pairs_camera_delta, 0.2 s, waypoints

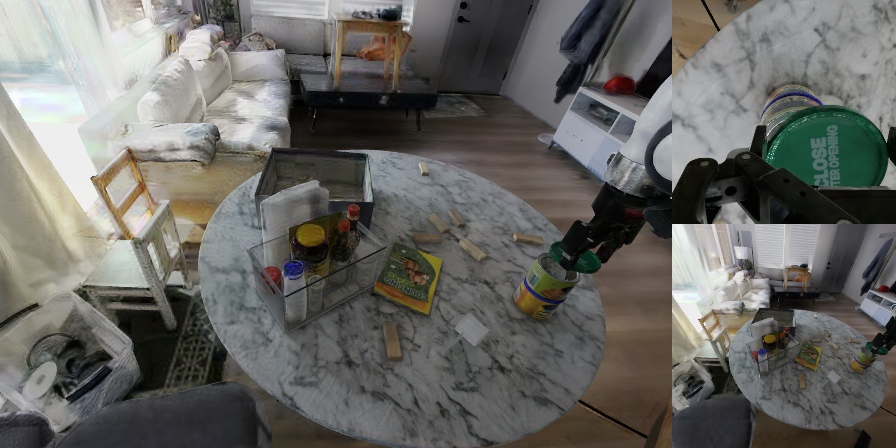R 470 77 622, -5 81 58, -96 13 -27, 86. Camera 596, 7 -77 -63

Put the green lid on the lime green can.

position x=+1 y=-10 z=+41 rotation rx=-2.8 ry=+2.0 rz=+0.4 grip=-40
